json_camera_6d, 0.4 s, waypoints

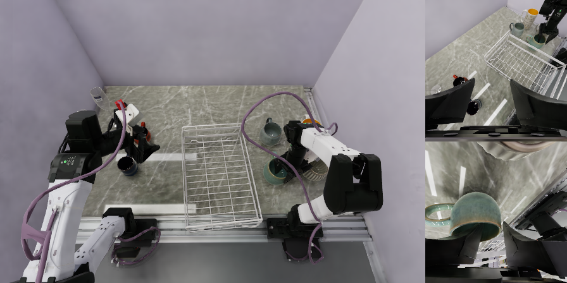R 283 137 837, 10 64 76, 45 65 -61, 47. L -202 -15 659, 67 -34 66, 68 63 -37, 87. Camera 854, 1 -51 -86
{"right": {"position": [0.283, 0.137, 0.837], "rotation": [0.887, -0.406, 0.221, 0.451, 0.651, -0.611], "gripper": 0.047}, "left": {"position": [-0.202, -0.015, 0.659], "rotation": [0.292, -0.699, -0.652, 0.682, 0.631, -0.371], "gripper": 0.087}}

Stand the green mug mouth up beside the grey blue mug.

{"right": {"position": [0.279, 0.117, 0.807], "rotation": [0.886, -0.403, 0.227, 0.451, 0.639, -0.624], "gripper": 0.061}, "left": {"position": [-0.202, -0.015, 0.659], "rotation": [0.292, -0.699, -0.652, 0.681, 0.631, -0.371], "gripper": 0.087}}
